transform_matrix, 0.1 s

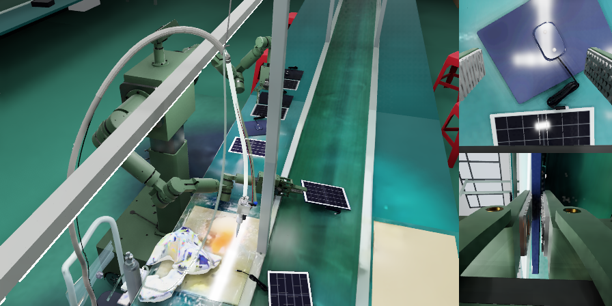R 663 -6 40, 92 32 -23, -21 -8 -97, 7. L 331 540 134, 0 -26 -97, -100 0 0, 84. Camera 865 -1539 1277, -28 78 -56, 94 34 0
right matrix: 0.332 -0.212 0.919 0.663 -0.943 -0.077 0.323 -0.006 0.002 -0.974 -0.225 0.040; gripper: 0.007
left matrix: -0.002 -1.000 -0.002 0.331 -0.966 0.003 -0.259 0.540 0.259 0.001 -0.966 0.134; gripper: 0.084

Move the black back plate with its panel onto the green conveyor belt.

right matrix: 0.333 -0.212 0.919 0.663 -0.943 -0.077 0.324 -0.006 0.002 -0.974 -0.225 0.040; gripper: 0.000
left matrix: -0.002 -1.000 -0.002 0.331 -0.966 0.002 -0.260 0.540 0.260 0.001 -0.966 0.134; gripper: 0.085
